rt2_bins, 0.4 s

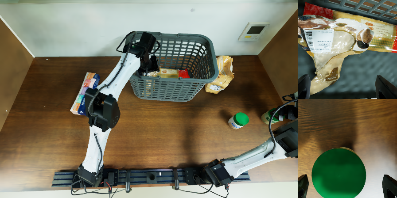R 266 -670 96, 40 -3 -92, -15 -99 -3, 90. L 498 -2 174, 39 -28 -88, 8 -94 34, 70. Camera -18 27 802, 48 -2 -88, -2 -100 2

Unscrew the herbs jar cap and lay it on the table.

0 128 128 117 128 128 128 62 128 128 127 128 129 128 104
